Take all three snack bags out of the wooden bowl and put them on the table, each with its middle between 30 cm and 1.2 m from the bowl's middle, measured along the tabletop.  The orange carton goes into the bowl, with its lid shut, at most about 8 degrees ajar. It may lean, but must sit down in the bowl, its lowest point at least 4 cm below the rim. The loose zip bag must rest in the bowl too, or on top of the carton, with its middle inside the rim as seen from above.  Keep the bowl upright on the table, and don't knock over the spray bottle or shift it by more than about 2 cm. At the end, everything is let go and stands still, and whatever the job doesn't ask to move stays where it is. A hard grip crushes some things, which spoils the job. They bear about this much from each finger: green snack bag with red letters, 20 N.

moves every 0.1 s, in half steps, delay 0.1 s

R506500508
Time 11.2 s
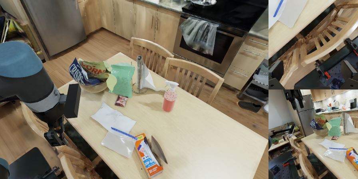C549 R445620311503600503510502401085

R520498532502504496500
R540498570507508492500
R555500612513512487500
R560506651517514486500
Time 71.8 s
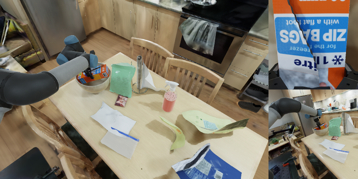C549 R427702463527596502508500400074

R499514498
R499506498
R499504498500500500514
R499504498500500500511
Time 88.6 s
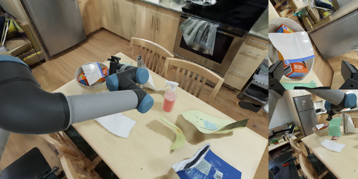C549 R461656431434539565510420559085

hold
hold
hold
hold
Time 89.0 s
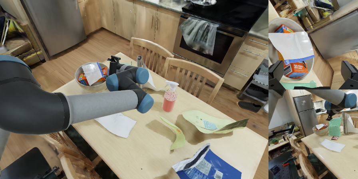C549 R461656431434539565510420558085

hold
hold
hold
hold
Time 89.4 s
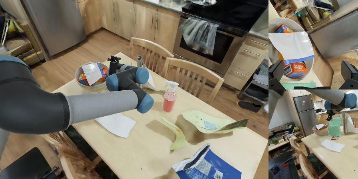C549 R461656431434539565510420558085

done
